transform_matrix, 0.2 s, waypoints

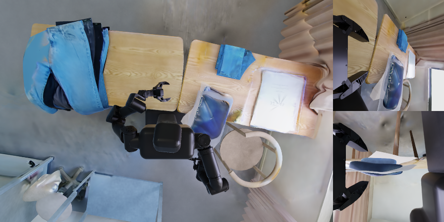R -90 -307 71, 96 -20 -17, 17 -4 99, 94. L 303 -30 135, 6 -80 -59, -100 -7 0, 94. Camera 350 -2 1600, -13 0 -99, 0 -100 0
right matrix: 0.208 0.166 0.964 -0.090 0.978 -0.039 -0.204 -0.307 0.004 0.985 -0.170 0.071; gripper: 0.094
left matrix: 0.044 -0.997 0.060 0.303 -0.593 -0.074 -0.802 -0.030 0.804 0.000 -0.594 0.135; gripper: 0.094

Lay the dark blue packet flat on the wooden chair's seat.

right matrix: 0.208 0.151 0.967 -0.062 0.978 -0.036 -0.204 -0.313 0.004 0.988 -0.155 0.071
left matrix: 0.044 -0.997 0.060 0.302 -0.593 -0.074 -0.802 -0.030 0.804 0.000 -0.594 0.135
